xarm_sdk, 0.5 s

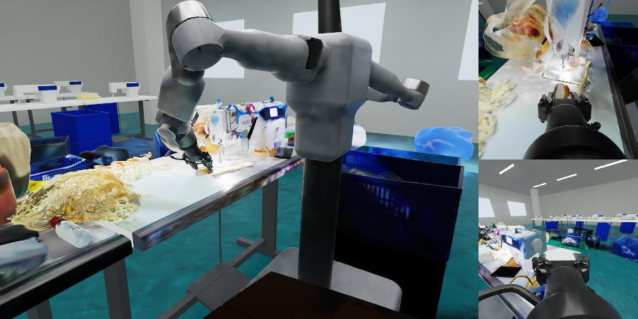R 302 -561 204, 83 49 -27, 50 -87 -2, 88. L 371 196 11, 17 -64 -74, -97 -25 -1, 52. Camera -383 1030 362, 56 -78 -27, -81 -58 0
right.set_servo_cartesian([301.7, -561.0, 203.6, -175.5, -74.6, 25.7])
right.set_gripper_position(850)
left.set_servo_cartesian([371.0, 195.9, 10.6, -179.1, -41.9, -76.2])
left.set_gripper_position(507)

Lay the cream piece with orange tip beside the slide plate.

left.set_servo_cartesian([369.8, 193.9, 9.7, -179.2, -42.3, -76.1])
left.set_gripper_position(687)
